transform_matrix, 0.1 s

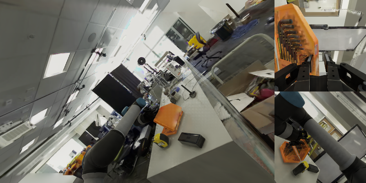R 677 190 145, 12 -99 -2, 0 -2 100, 25. Camera 295 -435 386, 54 84 -7, 52 -40 -75
matrix: 0.993 0.003 0.119 0.677 0.119 -0.018 -0.993 0.190 0.000 1.000 -0.018 0.145; gripper: 0.025

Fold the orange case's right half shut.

matrix: 0.994 0.019 0.106 0.674 0.108 -0.183 -0.977 0.204 0.001 0.983 -0.184 0.145; gripper: 0.030
